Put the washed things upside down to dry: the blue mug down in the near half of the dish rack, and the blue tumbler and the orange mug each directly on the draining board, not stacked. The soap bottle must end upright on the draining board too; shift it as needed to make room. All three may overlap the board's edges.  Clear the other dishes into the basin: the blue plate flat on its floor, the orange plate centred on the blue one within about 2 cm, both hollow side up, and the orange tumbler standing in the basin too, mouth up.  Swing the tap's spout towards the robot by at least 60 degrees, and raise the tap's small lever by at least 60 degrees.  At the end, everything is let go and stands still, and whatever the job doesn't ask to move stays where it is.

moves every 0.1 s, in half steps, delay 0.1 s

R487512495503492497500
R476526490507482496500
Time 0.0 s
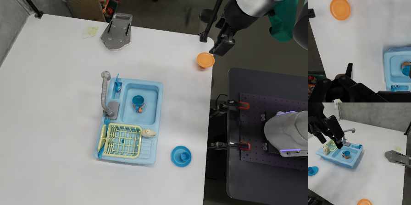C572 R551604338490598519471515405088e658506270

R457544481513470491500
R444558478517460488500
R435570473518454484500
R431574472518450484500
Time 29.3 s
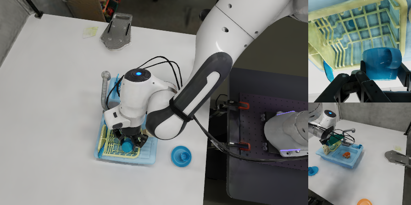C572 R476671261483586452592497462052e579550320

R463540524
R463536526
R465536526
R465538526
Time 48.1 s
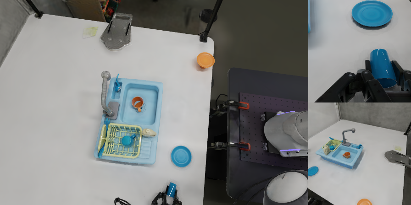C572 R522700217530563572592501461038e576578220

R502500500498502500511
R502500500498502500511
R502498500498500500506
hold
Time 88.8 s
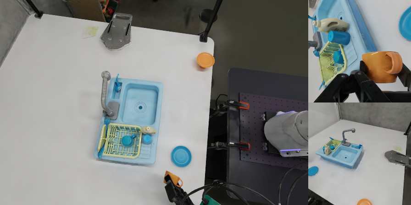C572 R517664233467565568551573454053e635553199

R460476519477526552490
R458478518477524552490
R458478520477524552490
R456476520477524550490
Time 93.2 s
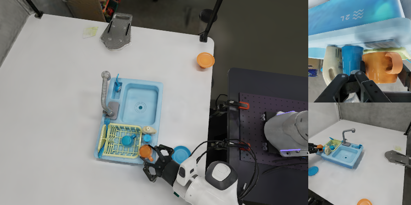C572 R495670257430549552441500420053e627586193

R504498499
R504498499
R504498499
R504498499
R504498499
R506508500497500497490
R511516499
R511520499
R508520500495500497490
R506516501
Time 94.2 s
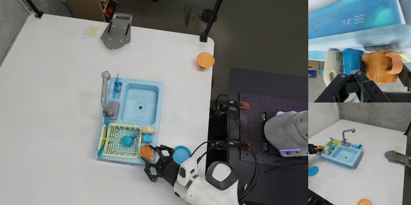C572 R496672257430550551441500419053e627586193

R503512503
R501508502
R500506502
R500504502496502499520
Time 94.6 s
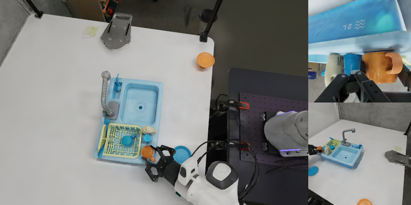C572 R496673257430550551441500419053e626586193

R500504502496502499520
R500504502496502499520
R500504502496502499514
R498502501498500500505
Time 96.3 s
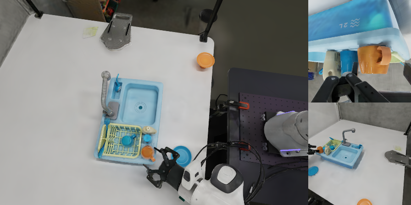C572 R501667251429552548443498418081e631577193

R582458500486508480512
R589490508480508472500
R592516511477508467500
R588528512477506467500
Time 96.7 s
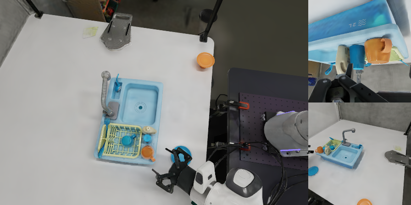C572 R510665251435560546441499419088e632564196

R586542511470506464500
R581550512465504458500
R575556515462504455500
R566556517458506452500
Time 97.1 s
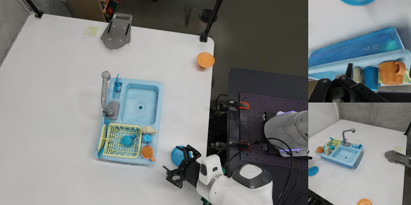C572 R522674253449576539440500420088e619546206

R555552518456506452500
R549550519458506454500
R540552522460506455500
R535556525462506453500
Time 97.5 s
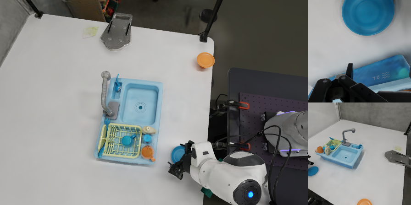C572 R526682256467592522438497421088e596532229

R523568531466506448500
R513572530470506449500
R513566524478504457500
R522570512486504466500
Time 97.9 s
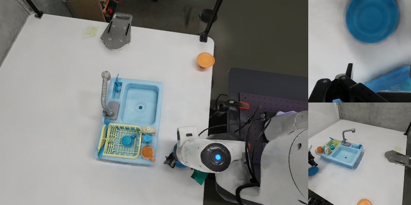C572 R522687262485599505437494423088e582527255

R536578497491502471500
R547586487494502474500
R550588488498502475500
R551586494498504475500
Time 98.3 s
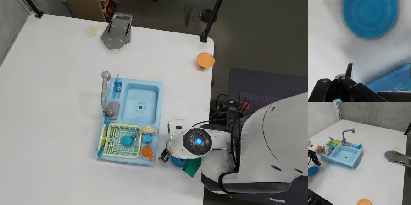C572 R520690262489599501437493423088e578529262

R550582498500504475500
R550576498500504477500
R550574498500502477500
R552574499500502477500
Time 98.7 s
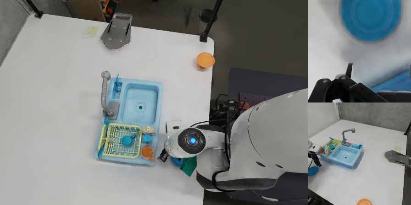C572 R519694262490600500436494423088e575532263

R552570497500502477500
R554564497500504477500
R555558495501504480500
R555554495501504480500
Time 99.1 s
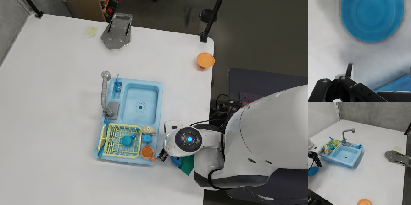C572 R519696262492600499437494423088e574534264

R555552495501504480500
R555552495501504480500
R546546497502504484500
R532534498501504490500
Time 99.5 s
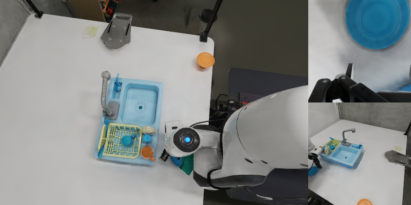C572 R524700262498600499436498423088e573535264

R516518496501504494500
R505504495
R499496498
R498492500
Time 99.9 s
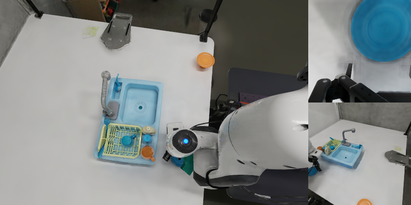C572 R526703262501600499435500424088e571538263

R500492500
R501492502
R501492502
R501492504
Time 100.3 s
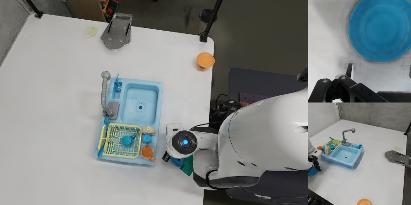C572 R526703261500600500435500424088e571538263

R501492504
R503494505
R503496503
R506496501
R506498501
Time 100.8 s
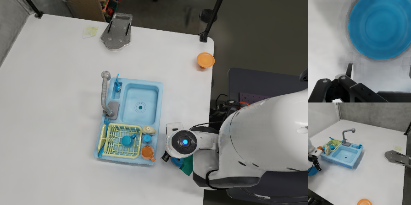C572 R525702262500600500435500424088e571537263

R506498501
R504500501
hold
hold
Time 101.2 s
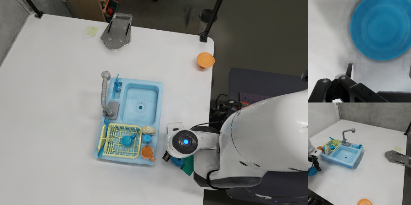C572 R526702262501600500435500424088e571537263

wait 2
R500512498
R503524495
R508530492
R512534486
R513532483
R511528480
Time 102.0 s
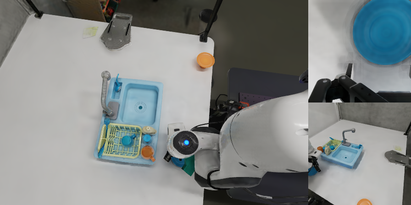C572 R529704261502600500436502424088e571538262

R510522478
R510518478
R509516480
R509516482
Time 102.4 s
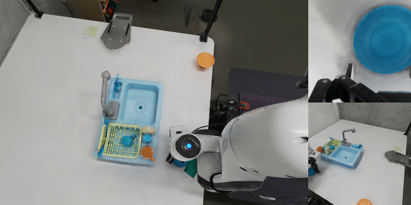C572 R531705259503600501436502423088e571539260

R509514482
R504516483499502506500
R504516484499502506500
R499516487499502506500
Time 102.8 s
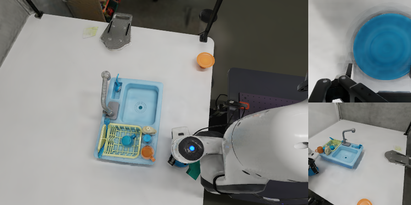C572 R532705258502600501436502423088e571539260

R499516489
R496516491499504504494
R496516491499504504494
R496516491
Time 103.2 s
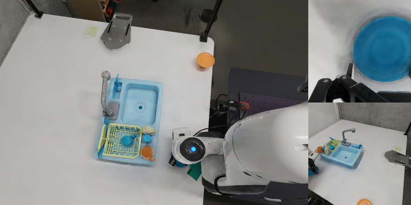C572 R533705257502600501436502423081e571539259

R496516493
R496514493
R495512495
R495508497
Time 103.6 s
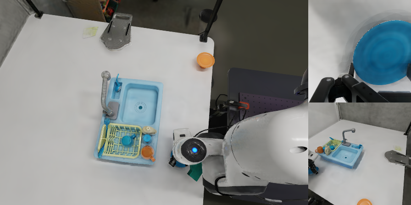C572 R533707257500600500435501424082e570540259

R494504499
R494504500
R496504501
R498504501
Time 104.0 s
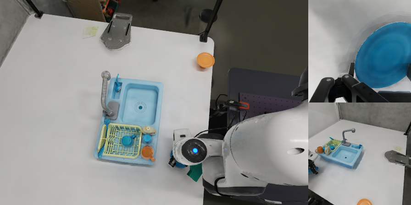C572 R532707256500600500435500424082e570540259

hold
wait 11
R500494502498498500506
R500484502498498500506
R489478510498498500505
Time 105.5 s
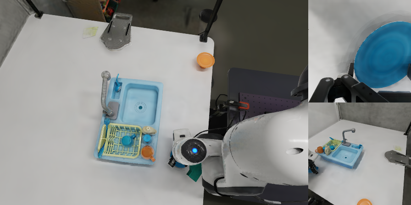C572 R532707257500600500434500424088e570540259

R482472514
R481470518
R483470518
R487470517
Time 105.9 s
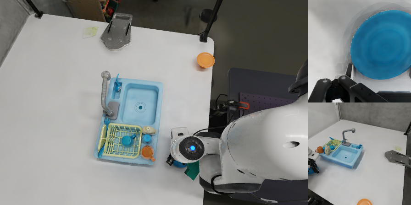C572 R529707258499600500434499425088e569540261

R488470516
R490470516
R490470516
R491468518
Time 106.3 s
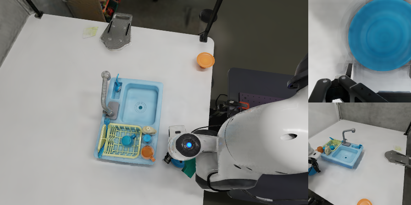C572 R526706260499600499434498425088e569540262

R496470516
R499470512
R504472509
R504472507501496496500
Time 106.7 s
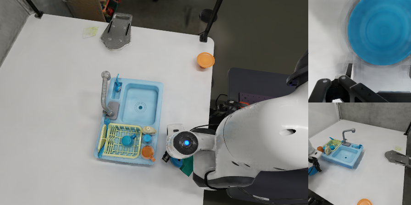C572 R525706261499600499434498425088e569540263

R506472508501496496500
R506472508501496496500
R504472507
R505478503
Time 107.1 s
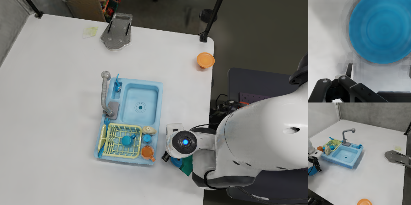C572 R525704261500600499434499425088e570539263

R510486502
R510494501
R508500500
R504502499
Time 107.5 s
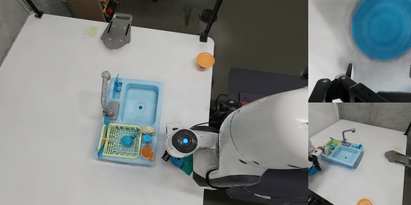C572 R526702262501600499435500424088e571537263

hold
R496502499
R496502499
R496502499
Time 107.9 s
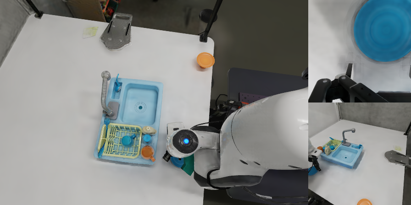C572 R526702262501600499436500424088e572537263

R496502499
R496502499
R496502499
R496502499
R496502499
R495508495500494502500
R492512492500488502500
R489520485500478502500
R488528481500470500500
R491532479500470500500
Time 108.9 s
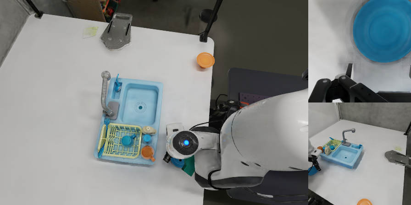C572 R526702260501600500441500419088e571537263

R492534482500472500500
R500530484500480502500
R505526487500486502500
R511520488500492502500
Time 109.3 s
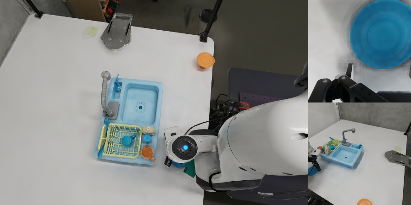C572 R526705258501600500448500414088e570539261

R516516487500494502500
R517512488500494502500
R519510488
R521508489
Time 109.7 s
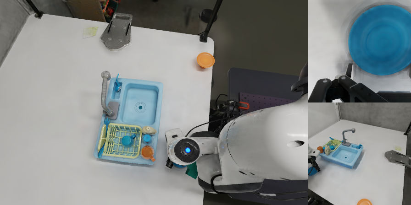C572 R528706256500600500450501413088e570540260

R519508490
R517510492
R512508493
R510508494
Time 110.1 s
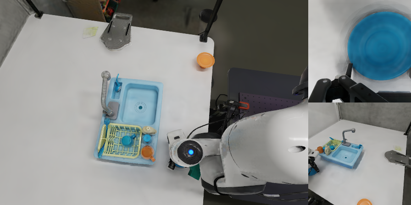C572 R530706255500600501451501413088e570540259

R507508496498500500494
R507508496498500500494
R507508496498500500495
R509510496
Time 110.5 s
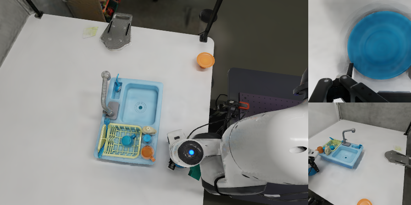C572 R529706255500600501451500413085e570540259

R511512497
R511512497
R511512497
R511512497
R511512497
R511512497
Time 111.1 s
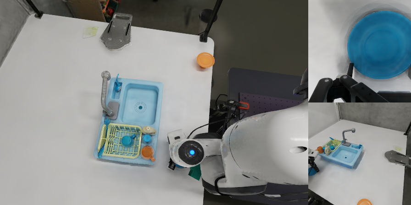C572 R529706255499600501451500413085e570540259

R509512496
R509512496
R509512496
R509512496
R509512496
R509512496
R509512498
R509512498
R509512498
R509512498
R509512498
R509512498
R509512498
R503510503499500498504
R497510505
R496510507
R497506505
